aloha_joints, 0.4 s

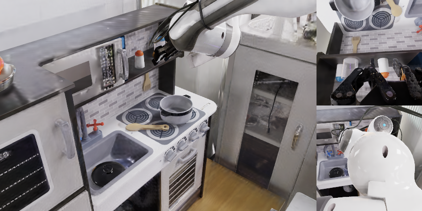R joints -47 5 36 -126 22 171 -31, 674 -154 330, 67 -4 -74, 8 100 2, 44. Camera 82 531 737, 56 -63 -54, -75 -66 -1
[-0.824, 0.094, 0.624, -2.204, 0.388, 2.992, -0.536, 0.51]

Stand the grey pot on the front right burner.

[-0.819, 0.108, 0.517, -2.192, 0.015, 2.803, -0.165, 0.45]
